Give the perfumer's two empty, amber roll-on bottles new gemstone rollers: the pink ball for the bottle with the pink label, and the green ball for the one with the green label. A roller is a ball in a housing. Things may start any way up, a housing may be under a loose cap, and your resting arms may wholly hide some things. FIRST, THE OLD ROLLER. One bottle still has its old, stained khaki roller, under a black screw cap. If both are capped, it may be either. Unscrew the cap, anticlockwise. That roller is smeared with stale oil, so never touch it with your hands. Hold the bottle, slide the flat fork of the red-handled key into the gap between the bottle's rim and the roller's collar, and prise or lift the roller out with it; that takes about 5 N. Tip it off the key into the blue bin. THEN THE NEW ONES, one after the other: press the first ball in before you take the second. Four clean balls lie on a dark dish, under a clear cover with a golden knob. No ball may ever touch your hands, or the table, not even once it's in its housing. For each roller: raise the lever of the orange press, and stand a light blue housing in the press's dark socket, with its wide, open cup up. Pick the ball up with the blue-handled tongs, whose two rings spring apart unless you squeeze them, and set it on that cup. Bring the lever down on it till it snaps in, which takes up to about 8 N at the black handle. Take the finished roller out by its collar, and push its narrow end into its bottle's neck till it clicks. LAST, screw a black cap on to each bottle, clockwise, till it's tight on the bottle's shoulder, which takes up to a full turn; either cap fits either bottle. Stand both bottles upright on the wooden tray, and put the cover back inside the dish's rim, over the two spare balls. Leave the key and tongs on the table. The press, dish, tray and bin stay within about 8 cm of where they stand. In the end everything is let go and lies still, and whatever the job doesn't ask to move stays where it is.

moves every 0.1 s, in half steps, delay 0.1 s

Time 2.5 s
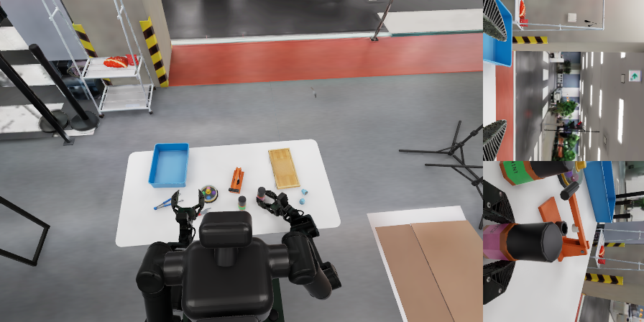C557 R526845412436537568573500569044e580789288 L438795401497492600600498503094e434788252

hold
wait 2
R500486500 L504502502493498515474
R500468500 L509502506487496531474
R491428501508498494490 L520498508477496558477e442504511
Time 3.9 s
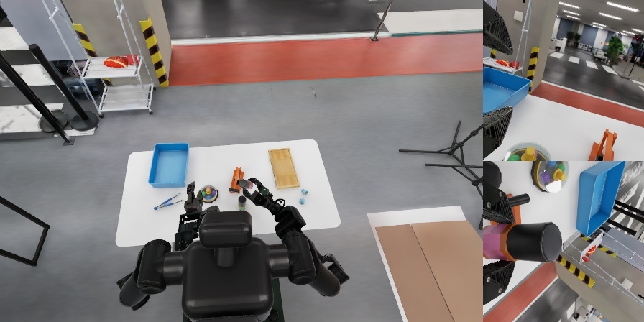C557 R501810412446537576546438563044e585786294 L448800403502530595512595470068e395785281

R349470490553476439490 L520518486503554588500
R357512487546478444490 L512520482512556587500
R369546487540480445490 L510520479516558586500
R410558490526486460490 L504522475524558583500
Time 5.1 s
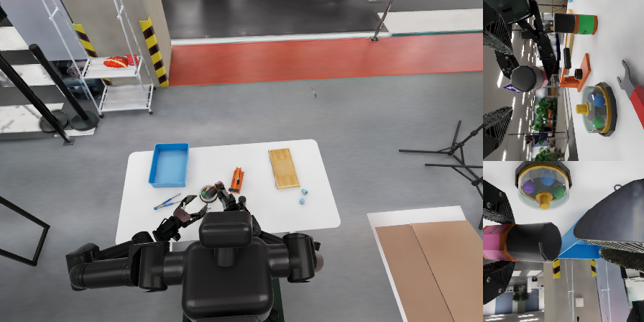C557 R468817411451532581493406533044e570791313 L456809389562522575424494564068e364749291

L496504501503502505500
hold
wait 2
L510504510496498498500
L519506521494496495500
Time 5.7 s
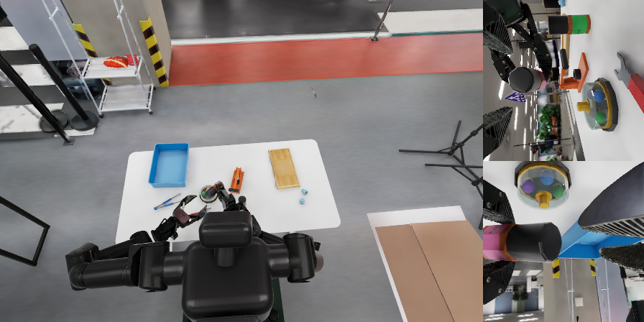C557 R468816411451532581493406533044e570791313 L456810389562523575424492565068e364750292

L531506534495496493500
L535508544497496495500
L530506540
L524502534
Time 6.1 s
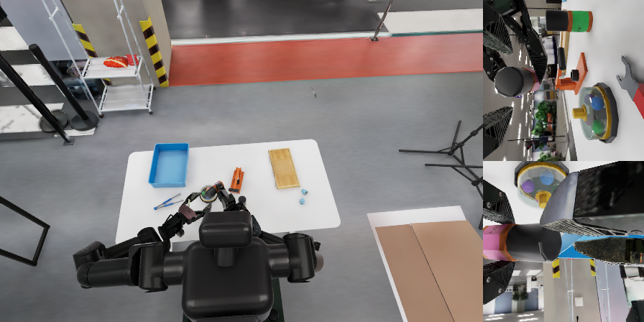C557 R468816411451532581493406533044e570791313 L462812396561523576422497563068e367756294

L512502521502500499460
L502498510502498499460
L498500504500498500460
L500498500500500500460
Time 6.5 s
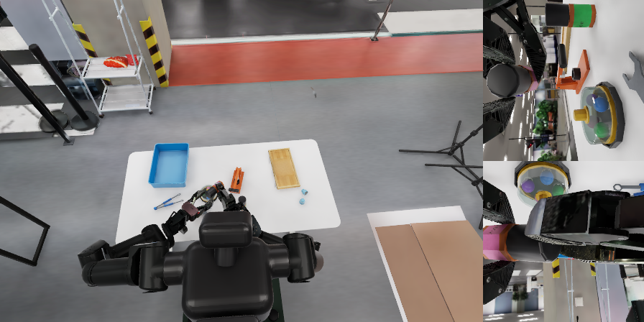C557 R468816411451532581493406533044e570791313 L464812399560522577422497562042e369759296

L500498500500500500460
L500500500500500500460
L500500500489496488460
L500500500479492473490
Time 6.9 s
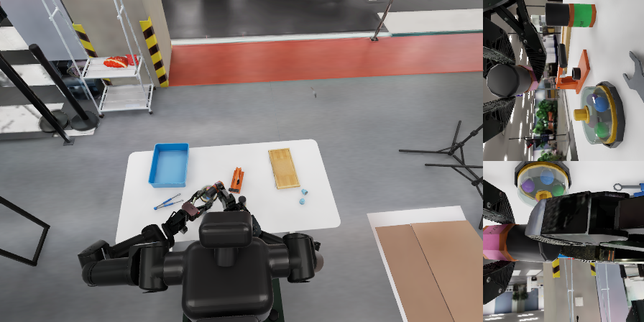C557 R468816411451532581493406533044e570791313 L464812399560523576421501562043e369760296

L500498500464486452490
L499500498452482438490
L499500498448480432490
L499500498448480432490
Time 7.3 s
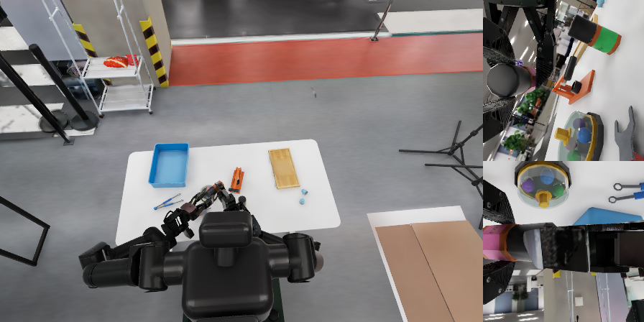C557 R468816411451532581493406533044e570791313 L464812399561522576426552544043e370761294

L499500498446480433490
L499500498446480433490
L499498498446480433490
L499500498445480431490
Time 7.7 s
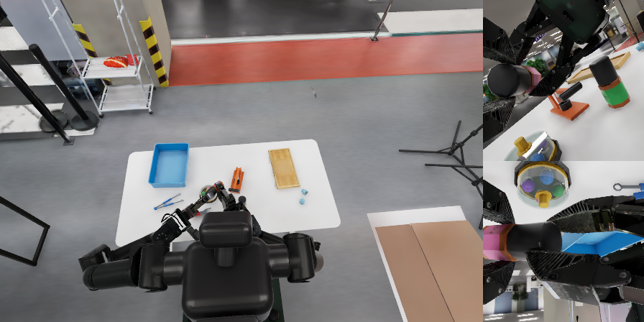C557 R468816411451532581493406533044e570791313 L464812398561522576461592505043e370761293

L497500500446480433490
L497500500446480433490
L497500500446478433490e506512481
L497500500446478433490e510516479
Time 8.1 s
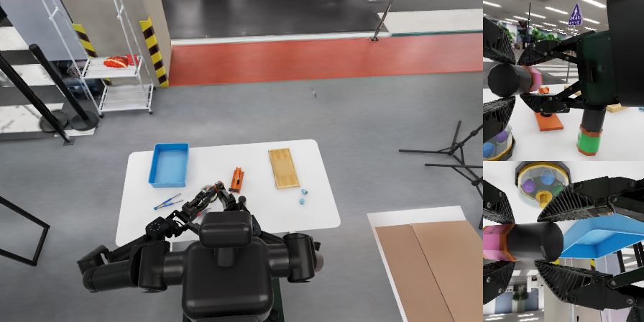C557 R468816411451532581493406533044e570791313 L464812398561522576512592464043e370762291

L497500500446478430490
L497500500448480432490
L496502498446480433490
L497502500445480431490
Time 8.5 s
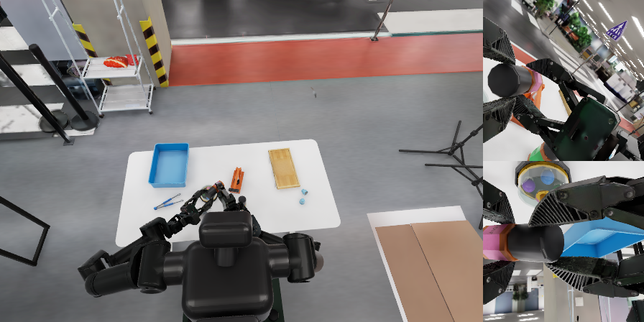C557 R468816411451532581493406533044e570791313 L463812398560522577558553439042e372765287

L497502500448480432490
L497502500448480432490
L496502498445480431490
L496502498445480431490
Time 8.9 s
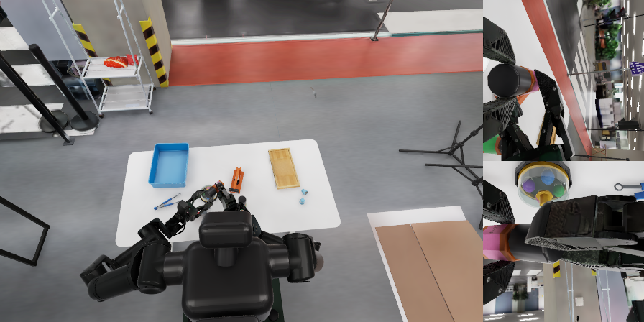C557 R468816411451532581493406533044e570791313 L463812398560521577579491440042e375768283

L498502497446480433490e519520475
L499502498446480433490e521520474
L499502498445480431490
L499502498446480433490
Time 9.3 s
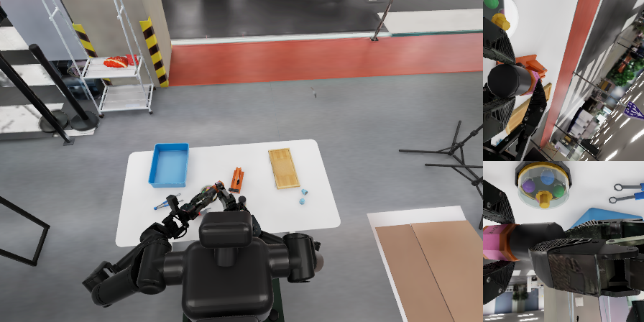C557 R468816411451532581493406533044e570791313 L463812398560522577566432468042e378771279

L499502498446480433490
L498502497446480430490
L498502497448480432490
L500502497447482434490
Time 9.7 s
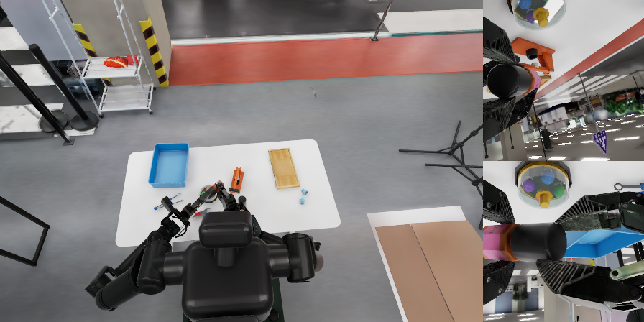C557 R468816411451532581493406533044e570791313 L463812398560522577524403509042e381774276

L500502497460486450490
L499502498472490463490e523516484
L500502497485494481490
L500502500497498495490
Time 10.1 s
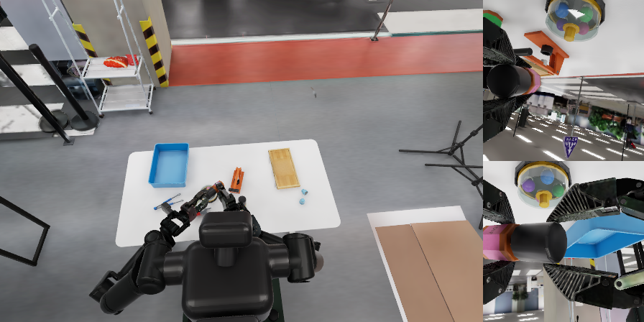C557 R468816411451532581493406533044e570791313 L463812397560522577496405531042e384777274

L502502499
L502502499
L502500499
hold
L499500498492498491490
L495500496486494483490
L494500495484492480490
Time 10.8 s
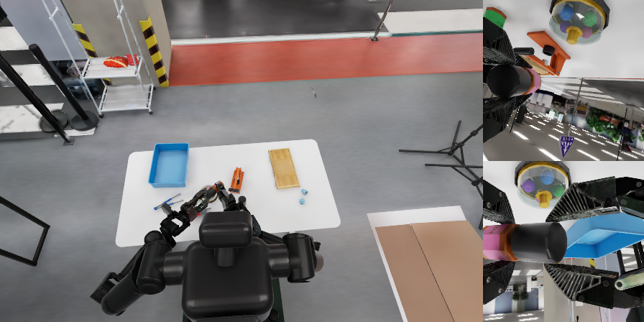C557 R468816411451532581493406533044e570791313 L462812397560523577490407535042e385777272

L492498496482492478490
L491498494479492473490
L490498492477492470490
L492498491475490471490
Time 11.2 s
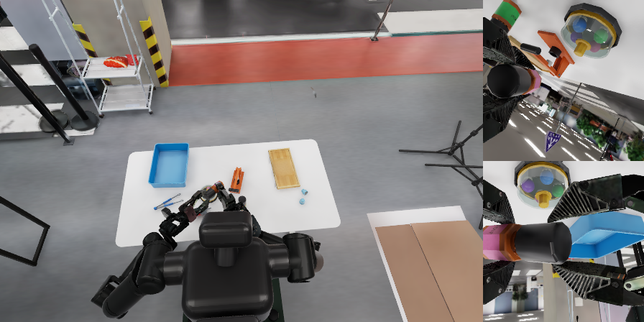C557 R468816411451532581493406533044e570791313 L461812396560523577470417548042e387778270

L492496491475490471490
L492494491474490469490
L489496491475490471490
L489494491475492471490e539516468
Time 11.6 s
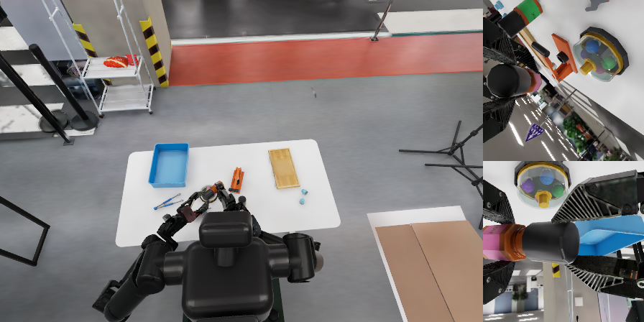C557 R468816411451532581493406533044e570791313 L460811394560524576451436559042e390779265

L490496490474492469490e555524464
L482492491479490473490
L479492483484490480490
L471490472487494485490e540500453
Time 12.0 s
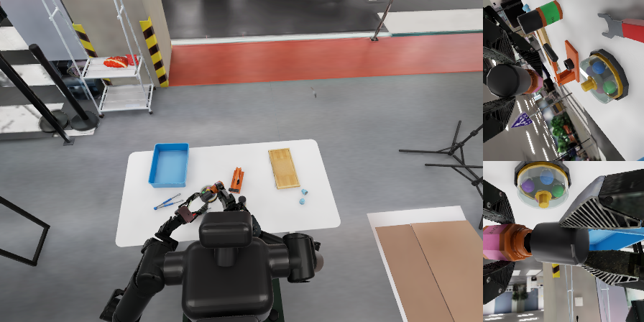C557 R468816411451532581493406533044e570791313 L457810391560525576437457565042e398781259

L465488461489496488490e552500445
L471490479495494493490
L485496493
hold
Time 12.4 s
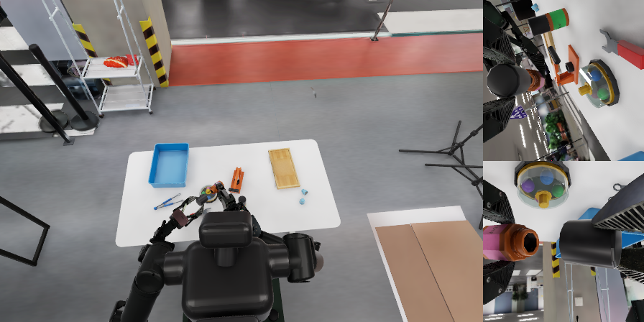C557 R468816411451532581493406533044e570791313 L453809387560526575434463565042e402781253

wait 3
R518490512491506508490 L495506503505508514490
R536482521483512514490 L487512506509514530490
R572472545470524531490 L473526517519530555490e465504544
R599474558460534545490 L465534520526542572490e447498564
